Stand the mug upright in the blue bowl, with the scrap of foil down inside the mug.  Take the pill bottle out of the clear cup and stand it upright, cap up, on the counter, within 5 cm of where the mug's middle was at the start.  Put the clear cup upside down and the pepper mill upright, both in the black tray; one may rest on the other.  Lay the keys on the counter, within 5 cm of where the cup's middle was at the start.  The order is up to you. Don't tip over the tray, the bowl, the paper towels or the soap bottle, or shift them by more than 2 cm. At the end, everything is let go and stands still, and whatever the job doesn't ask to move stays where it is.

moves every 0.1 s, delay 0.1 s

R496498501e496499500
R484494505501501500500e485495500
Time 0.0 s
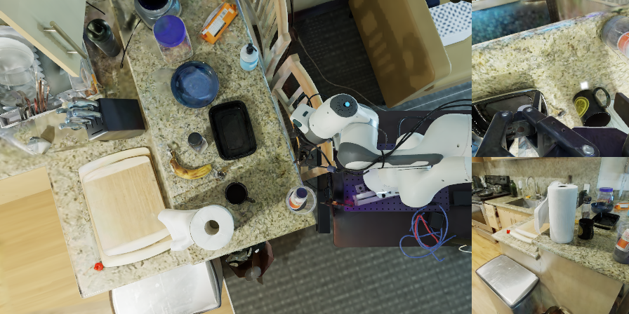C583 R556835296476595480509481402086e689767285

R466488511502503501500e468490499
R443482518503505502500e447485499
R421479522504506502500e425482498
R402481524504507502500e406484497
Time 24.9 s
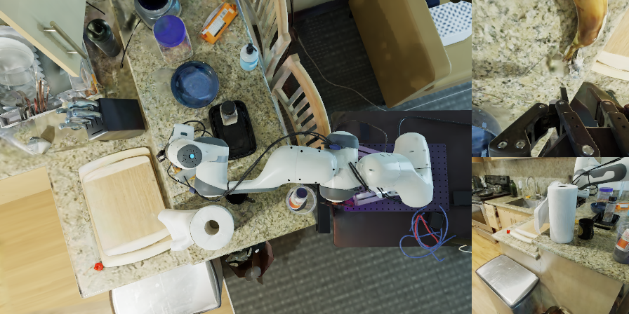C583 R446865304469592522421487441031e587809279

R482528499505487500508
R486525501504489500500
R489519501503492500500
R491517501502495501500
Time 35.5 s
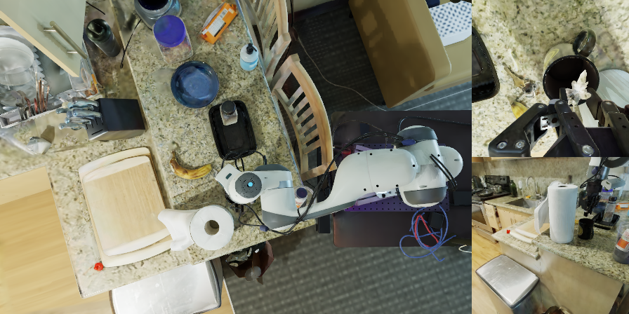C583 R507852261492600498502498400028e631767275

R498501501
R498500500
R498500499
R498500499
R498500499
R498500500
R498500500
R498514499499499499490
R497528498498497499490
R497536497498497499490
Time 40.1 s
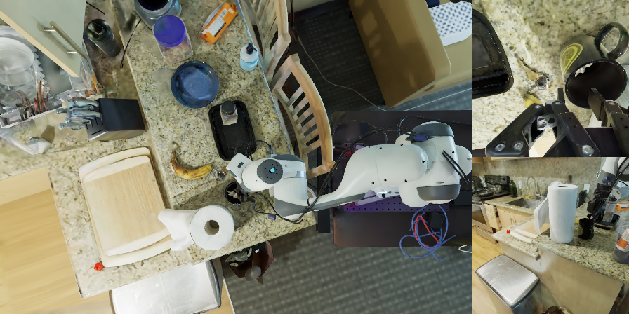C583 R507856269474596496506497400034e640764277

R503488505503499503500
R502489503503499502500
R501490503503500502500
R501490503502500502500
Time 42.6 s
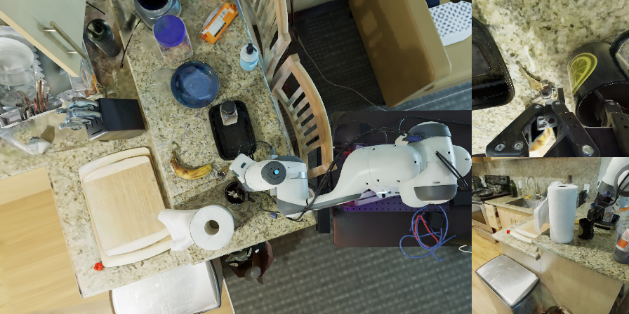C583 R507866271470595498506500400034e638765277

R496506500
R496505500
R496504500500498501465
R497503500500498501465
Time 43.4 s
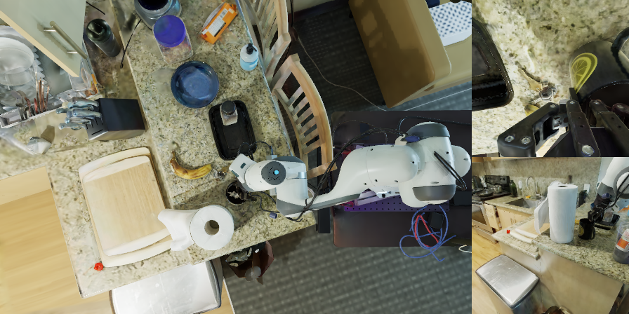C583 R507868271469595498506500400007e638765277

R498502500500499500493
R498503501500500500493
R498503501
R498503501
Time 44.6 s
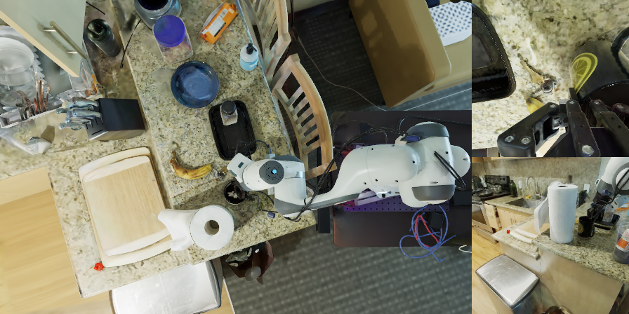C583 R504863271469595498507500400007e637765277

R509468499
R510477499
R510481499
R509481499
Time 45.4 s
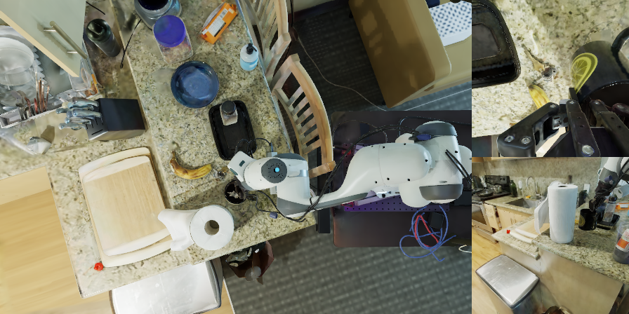C583 R506853271469595498507500400007e642764278

R500503499
R499505499
R499505499
R499505500
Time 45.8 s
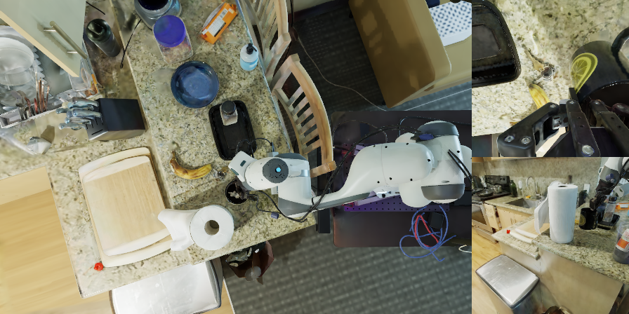C583 R506852271469595498507500400007e643764278

R498504500
R498502500
R497501500
R497499500
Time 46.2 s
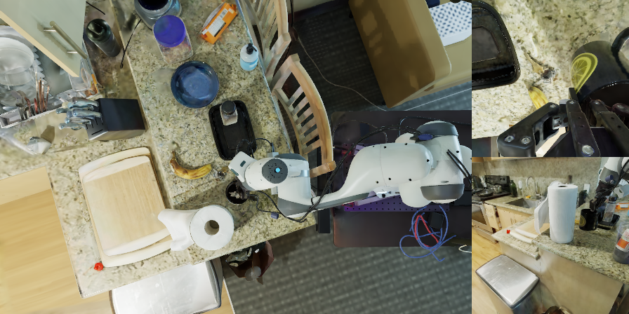C583 R507853271470595498507500400007e642764278

R497499500
R497499500
R493494514500503501493
R489489527500505501493
R488488531500505501493
R486486539500509501493
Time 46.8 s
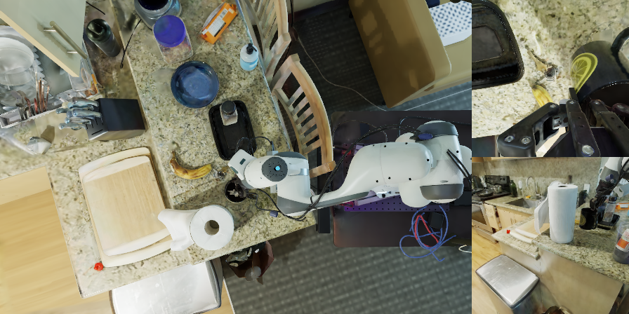C583 R505852274469595499505500400007e642764278

R485486542500513500493
R486487541500515499493
R485488543500516498493
R485489544499517498493
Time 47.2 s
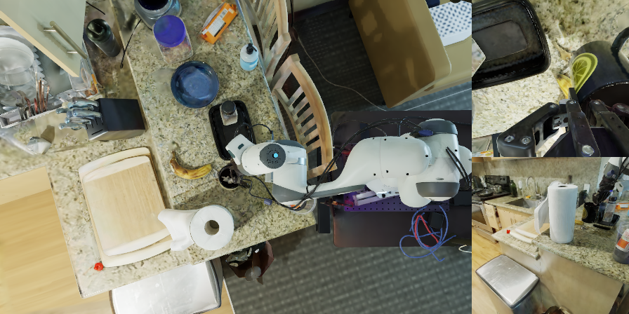C583 R501848286466594503492500400007e641764279

R485489546499517497493
R489492534500512497493
R489494534500512497493
R488494536500513497493
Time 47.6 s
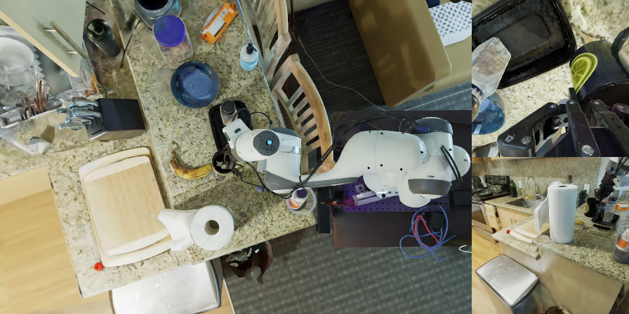C583 R498845298467594507477500403007e637765281

R486494543499515498493
R489495535500511498493
R488496537500511498493
R488497538500512497493
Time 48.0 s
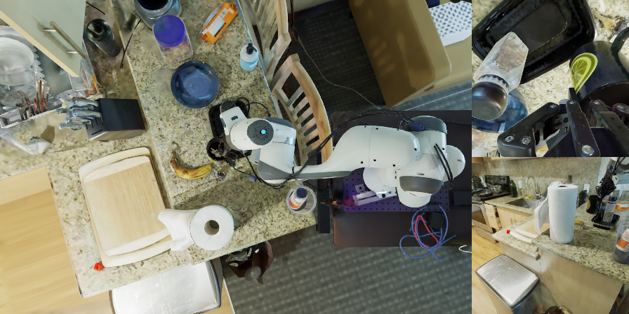C583 R495844307468594511466499406007e633767282

R486497543499514497493
R489498534499511497493
R488499536500511497493
R487500538499512497493
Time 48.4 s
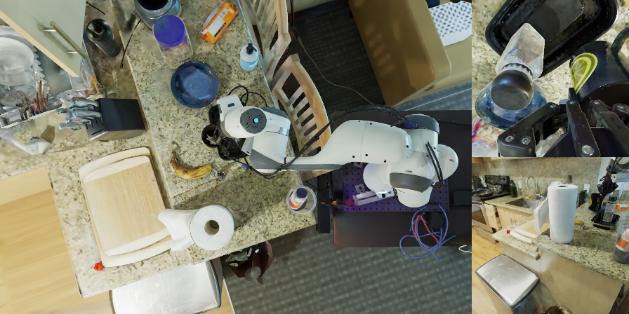C583 R491843319470594515454499411007e628769284

R485500543499514498493
R488500535499511498493
R487502536499511498493
R486503537499512497493
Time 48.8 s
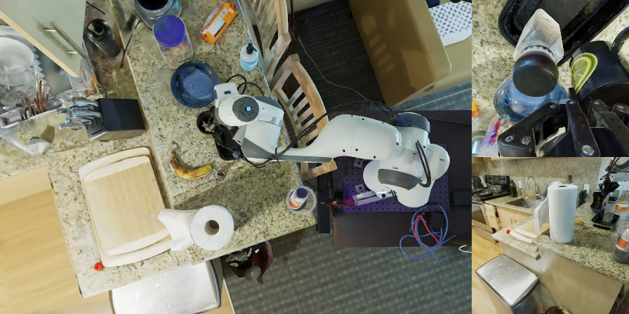C583 R488843331472594518443499418007e622772286

R484504542499514498493
R487503532499511498493
R486505534499512498493
R486506535498514498493
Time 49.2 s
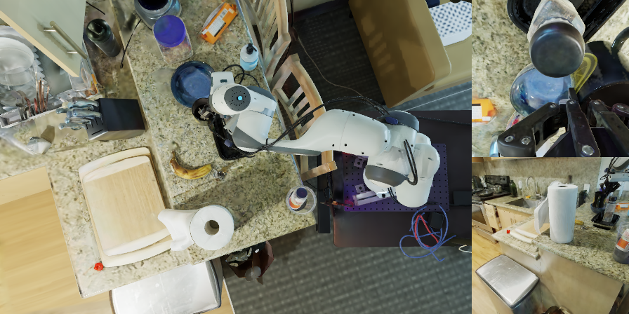C583 R485845342475594522433500425007e615776288

R484507540498516498493
R483510544498518498493
R481513545497520498493
R482512537497517499493
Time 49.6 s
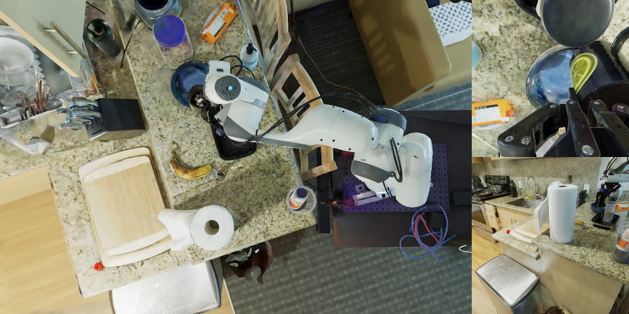C583 R483847352479594526424500435007e609781291

R482514534497519499493
R482515532498521499493
R485521524498516499493
R486526516498510499493
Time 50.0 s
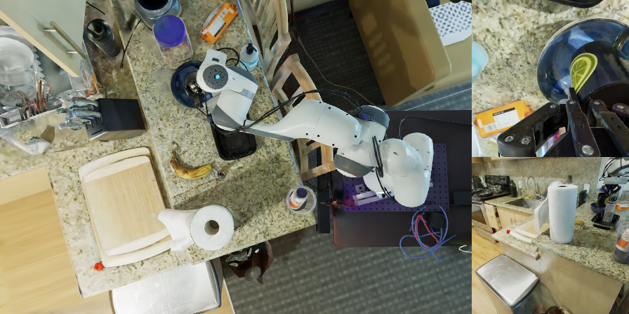C583 R479852365486595529411500455007e599793296

R490527507498505499493
R494524502498502499493
R496517499
R497512499
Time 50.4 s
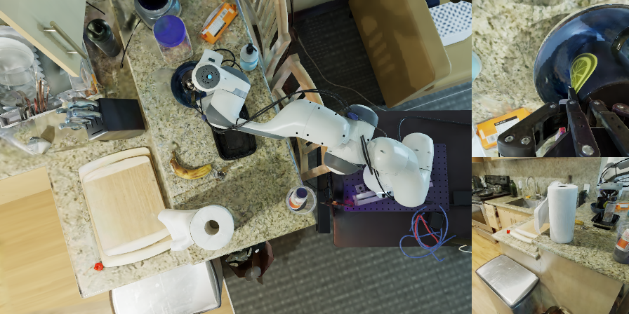C583 R477861369489595530408502460007e594800299

R496508499
R497507499
R498507498
R498506498
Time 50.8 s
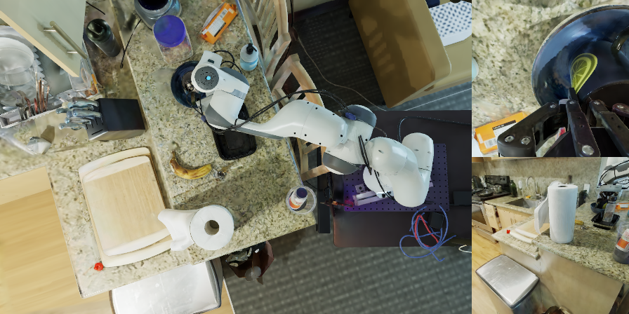C583 R477864369489595530408502461007e594801299

R499505498
R499503498
R499503497498500501523
R499503497498500501523
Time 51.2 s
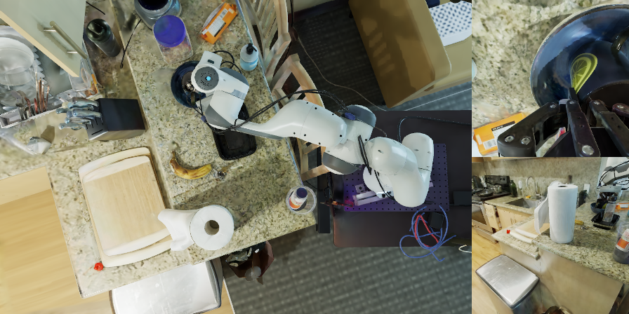C583 R476865369489595530408502461007e593801299

R500503497498500501522
R501503498498500500514
R502504498498499500506
R502504498
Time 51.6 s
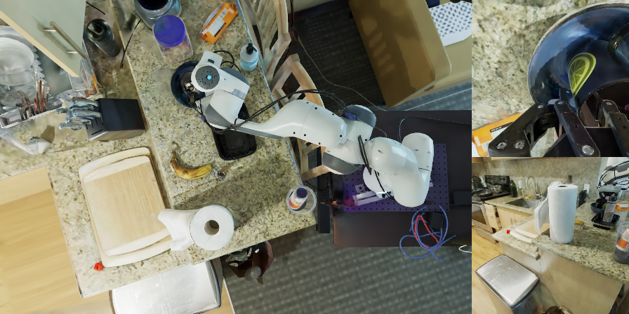C583 R476864369488595529408500461029e594801299

R502503499
R502502499
hold
hold
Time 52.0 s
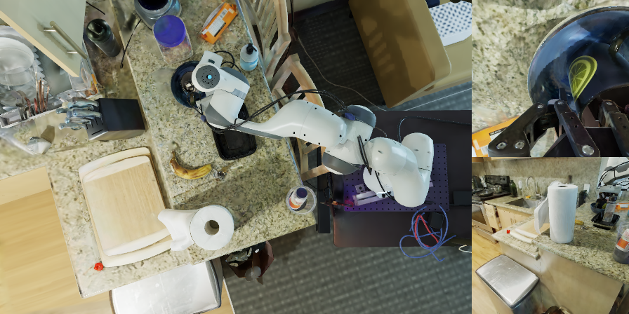C583 R476866368488595528408500461030e594801299

R501498500
R501498500
R502488498
R502478497
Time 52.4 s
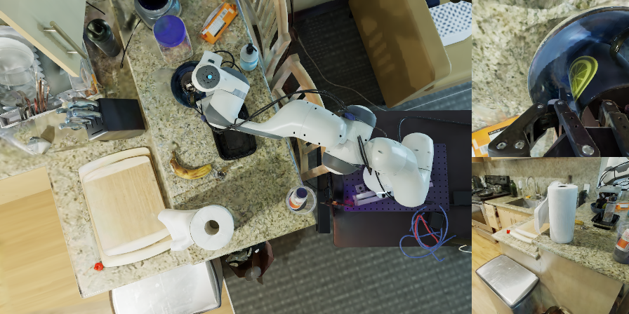C583 R476865368488595528408500460030e594801299

R507460491
R512447485
R523441474500501498517
R531440466500501497518
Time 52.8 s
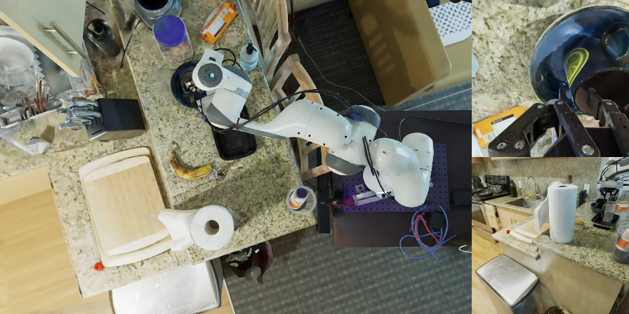C583 R476857367485595528409498460030e595798298

R528460473500501497515
R523480483500502496507
R517496494501503496500
R513505502501503496500
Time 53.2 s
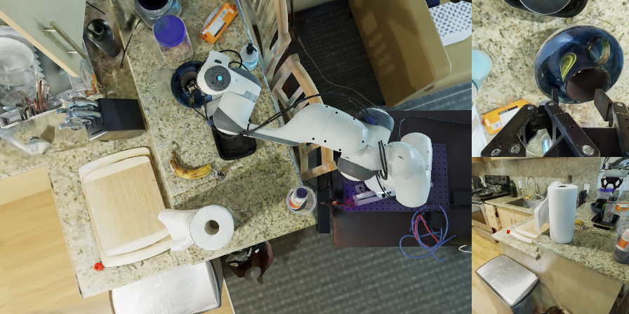C583 R481841358484595527409496458047e602788293

R509506503502503496500
R507503503502503497500
R505500501502503498500
R503498500
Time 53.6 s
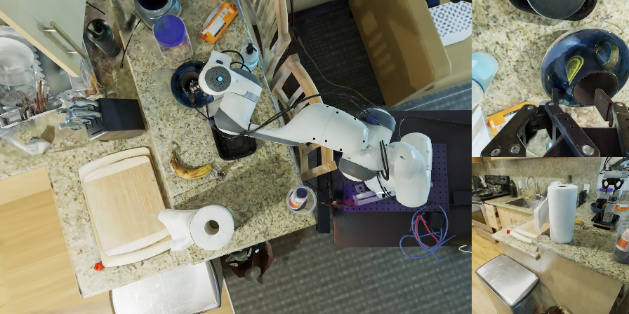C583 R483843359487595528409499459047e603788293

R501498499
R500498499
R500498499
hold
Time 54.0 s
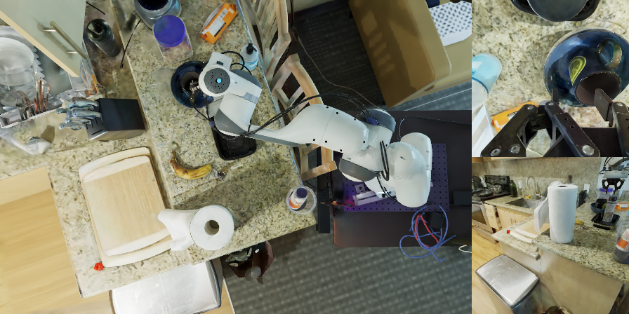C583 R484843359488595529408500461047e603787293

hold
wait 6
R500499497499500500500e501499500
R504495486497502501500e507493497
R510489469494505502500e516483492
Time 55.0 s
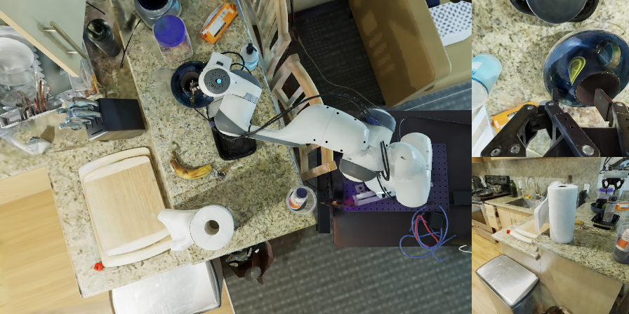C583 R484842358488595529408500460047e603787292

R519483448490508503500e529471486
R531479426487511504500e544460480
R545477407484513503500e560451476
R560478391482514502500e576447476
